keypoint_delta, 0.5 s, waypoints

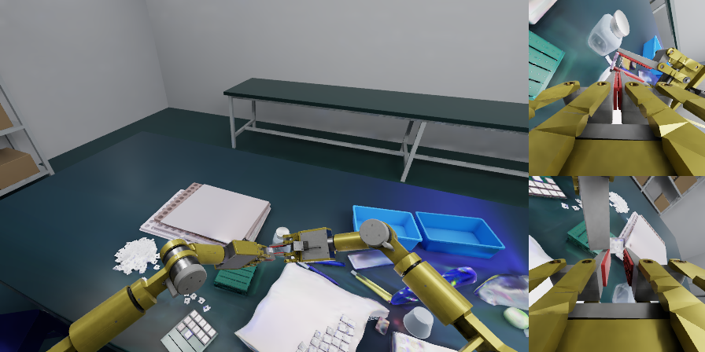R 35 672 566, -79 53 32, -4 -57 82, 19. L 18 666 535, 62 62 47, 70 -71 1, 0. Base. Camera 809, 0 55 83, 100 0 0

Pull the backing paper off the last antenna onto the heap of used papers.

R501500500501494512502509490 L476484483496503501503497500 B500500500
